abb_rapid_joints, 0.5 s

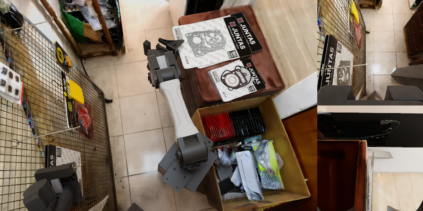R joints -37 190 111 77 49 -90, 329 -666 14, 6 -100 -3, 4 -2 100, 58. L joints -26 93 25 12 9 14, 243 79 128, 42 -38 -82, -67 -74 0, 14. Camera 53 -116 889, 19 -26 -95, -79 -61 1
T_ROB_R: MoveAbsJ [-37.4,190.3,110.9,76.8,49.3,-90.0], vmax, fine, tool0;
T_ROB_R: g_MoveTo 57.8;
T_ROB_L: MoveAbsJ [-25.8,93.4,24.7,11.8,9.4,13.8], vmax, fine, tool0;
T_ROB_L: g_MoveTo 14.2;

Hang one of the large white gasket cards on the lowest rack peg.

T_ROB_R: MoveAbsJ [-37.4,190.2,111.6,76.6,49.5,-89.6], vmax, fine, tool0;
T_ROB_R: g_MoveTo 59.2;
T_ROB_L: g_MoveTo 14.3;
